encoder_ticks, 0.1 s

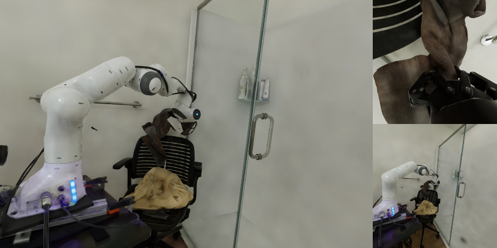R joints -2 54 17 -69 81 124 -73, 805 327 371, 26 95 -19, -61 31 73, 57. Camera -196 -744 518, 73 67 -12, 68 -73 7
2027,2664,2245,1265,2966,3455,1215,57

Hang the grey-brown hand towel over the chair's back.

2027,2666,2246,1270,2967,3457,1216,20
